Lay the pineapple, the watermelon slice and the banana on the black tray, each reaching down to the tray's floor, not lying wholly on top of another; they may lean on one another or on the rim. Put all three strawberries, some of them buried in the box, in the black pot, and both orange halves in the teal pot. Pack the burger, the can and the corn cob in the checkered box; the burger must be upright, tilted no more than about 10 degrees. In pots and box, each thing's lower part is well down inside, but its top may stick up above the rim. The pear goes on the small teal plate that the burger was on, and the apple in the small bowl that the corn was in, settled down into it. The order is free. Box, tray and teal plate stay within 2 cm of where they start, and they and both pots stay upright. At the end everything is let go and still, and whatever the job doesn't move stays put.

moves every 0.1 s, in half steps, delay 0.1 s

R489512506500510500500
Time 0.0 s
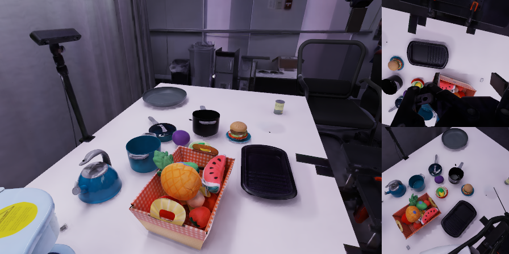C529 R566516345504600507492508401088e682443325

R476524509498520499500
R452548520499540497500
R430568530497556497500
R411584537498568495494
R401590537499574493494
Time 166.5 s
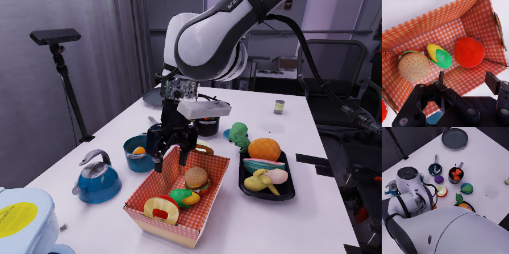C529 R484591359485594470427469439078e593470354

R520496469464564508507
R520502480476546505505
R518504493488528503500
R513502501497516503500
R507496503501510503500
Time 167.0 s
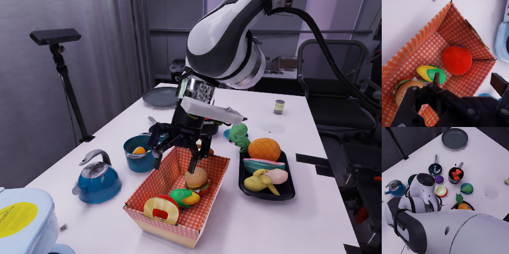C529 R486591354472587459415458469089e597467356

R507496505501508503500
R507496505501506503500
R507498503
R507500503
R504500502
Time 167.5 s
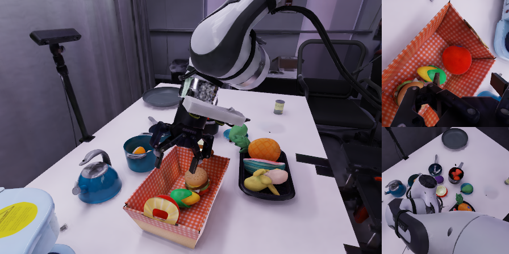C529 R486590354470587460414457473089e598466356

hold
hold
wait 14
R492514494
R485528489
R476554476
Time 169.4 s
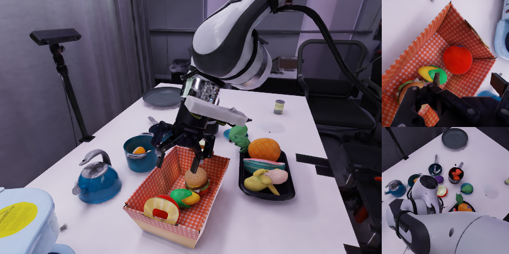C529 R487590354469587460414457473089e598466356

R464578467
R458592462
R453596462
R455588467
R459576473
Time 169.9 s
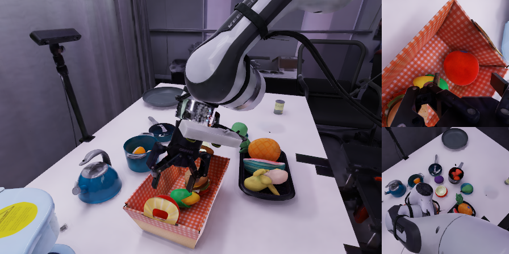C529 R484602348470587460414458472089e592473356

R461566479
R465560480
R468550484
R473540486
R477528492
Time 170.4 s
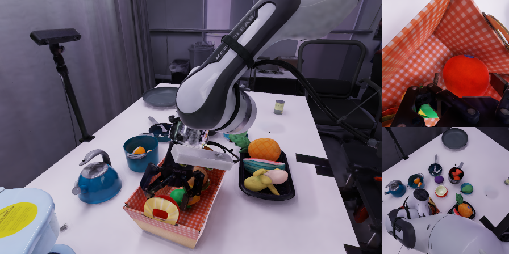C529 R480612344470587460414458472089e587481356

R483518495
R486512498
R487510499
R490510498
R490510498
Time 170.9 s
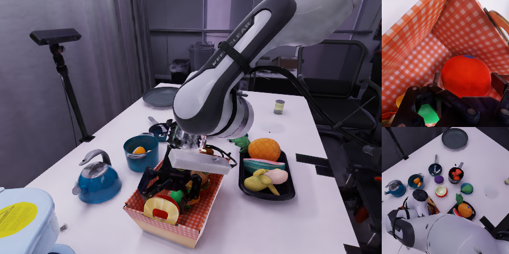C529 R479614343470587460414457472089e586483356

R492508499502500501460
R496504500502500501460
R497500501502500501460
R499498502502500501460
R502500501500500500460
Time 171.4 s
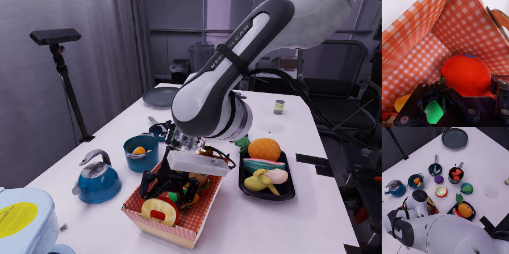C529 R478615343469587461414457473070e585484356

R502500501500500500460
R502500501500500500460
hold
R506494501
R511488500
R519480502
R527472503
R533448506
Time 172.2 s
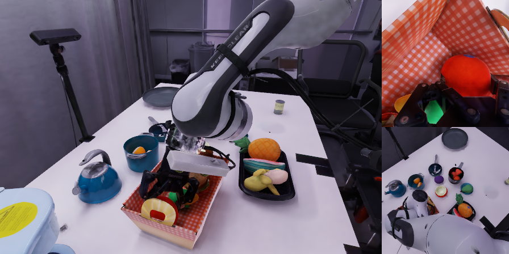C529 R478614343469586461414457473070e586483355

R535426509503498499490
R541392527510490498490
R546368540517482496490
R562364578524474491490
R576370610527470488490
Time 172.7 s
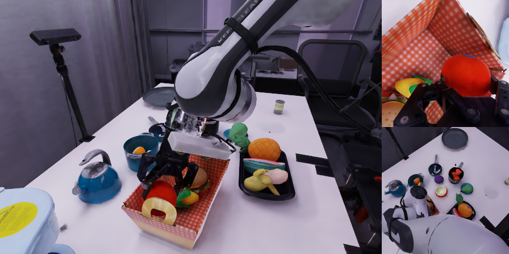C529 R477601347467587464417455467070e590476355

R586390636529470484490
R590408647530470482490
R592422652530468482490
R588430652527466483490
R583430654527464483490
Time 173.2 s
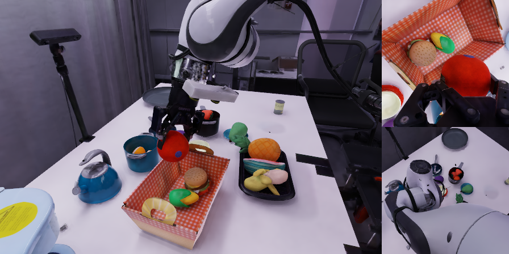C529 R486582373477594476424467444070e599465355

R576430656525464483490
R572440659526464481490
R571452662524464480490
R564508646524466480490
R556560630522466479490
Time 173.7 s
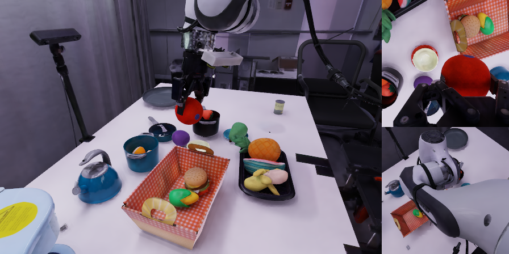C529 R497572402487598488437483424070e603463360

R540600588520470480490
R527620553518472479490
R510598531515478485490
R504568521513484490490
R500530520510490493490
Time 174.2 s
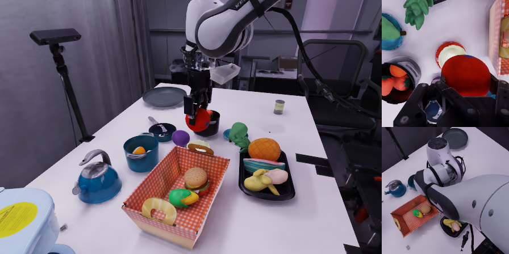C529 R503589414497600496450495414070e598470364

R504504521509494495490
R505492524507498494490
R509490524506498496490
R511492520507498494490
R513494519507500494490
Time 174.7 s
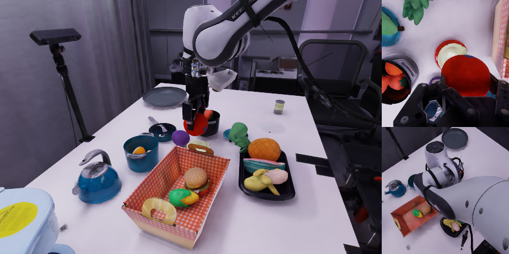C529 R501592415498600498452497412070e596472365

R511496514504500495490
R510496507
R506498501
R505498498
R503498497
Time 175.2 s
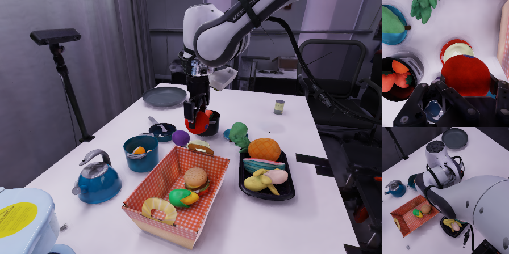C529 R503592417499600500453500412070e596472365

R502498496
hold
hold
hold
hold
